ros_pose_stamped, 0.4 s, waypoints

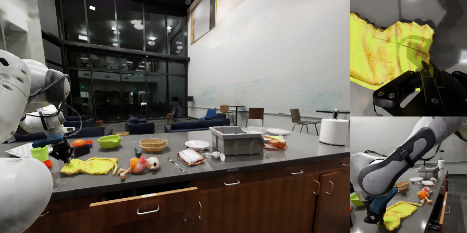R 574 -400 56, -17 -13 -98, 77 61 -21, 9. Camera -337 -14 416, 44 -89 -12, -90 -44 -1
pose: {position: {x: 0.5744, y: -0.3996, z: 0.0560}, orientation: {x: -0.433, y: -0.895, z: 0.095, w: 0.048}}
gripper: {position: 0.0087}

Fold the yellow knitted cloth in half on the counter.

pose: {position: {x: 0.5742, y: -0.3995, z: 0.0538}, orientation: {x: -0.431, y: -0.896, z: 0.095, w: 0.049}}
gripper: {position: 0.0003}
